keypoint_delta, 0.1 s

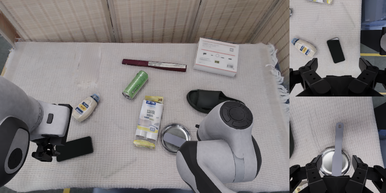R 196 737 135, 1 100 1, -31 1 -95, 62. L -256 579 121, 1 100 -1, -4 -1 -100, 85. Camera 887, -1 92 40, 100 1 0

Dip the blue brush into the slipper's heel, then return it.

R497530501504500501493498496
